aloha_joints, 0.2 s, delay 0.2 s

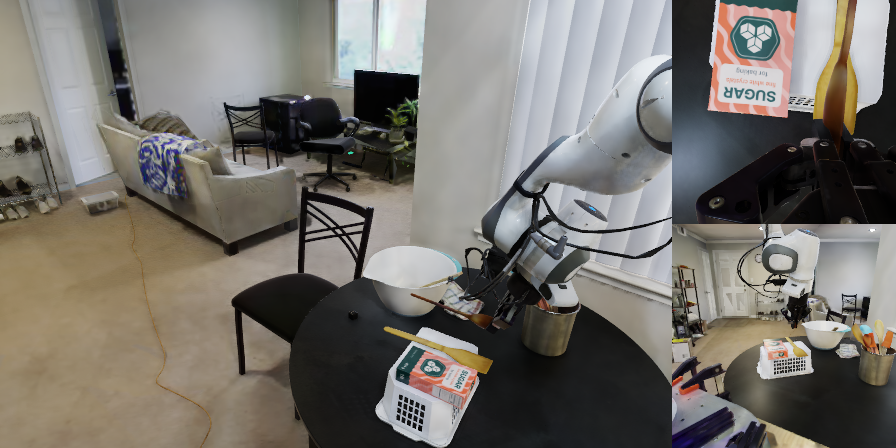R joints 5 24 -8 -129 65 160 73, 573 -35 274, 30 24 -92, 71 -70 4, 8. Camera -114 534 904, 87 -25 -41, -28 -96 -1
[0.090, 0.426, -0.146, -2.251, 1.128, 2.791, 1.276, 0.09]

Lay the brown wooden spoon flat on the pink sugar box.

[0.091, 0.412, -0.144, -2.263, 1.129, 2.787, 1.278, 0.00]
